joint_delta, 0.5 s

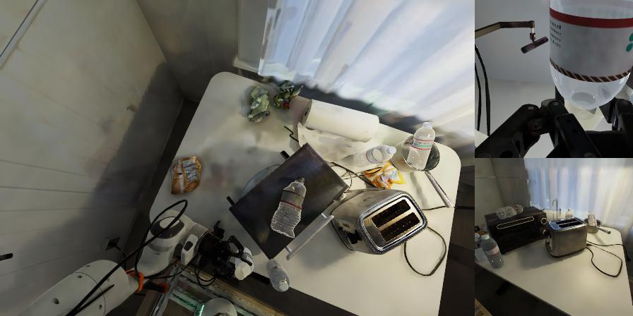R joints 96 42 -39 -141 -27 81 156, 238 13 185, -3 -96 27, 100 -3 0, 40. Camera 415 122 898, 19 10 -98, 43 -90 -1

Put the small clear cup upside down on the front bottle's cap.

R500495499496497498501499
